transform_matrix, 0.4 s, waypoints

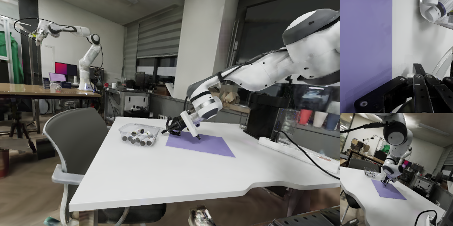R 720 192 23, 30 73 -61, 23 57 79, 0. Camera -13 387 287, 94 -28 -20, -26 -96 12
matrix: -0.927 0.225 0.300 0.720 0.375 0.567 0.733 0.192 -0.006 0.792 -0.610 0.023; gripper: 0.000

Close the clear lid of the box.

matrix: -0.922 0.244 0.301 0.748 0.388 0.574 0.721 0.201 0.003 0.782 -0.624 0.040
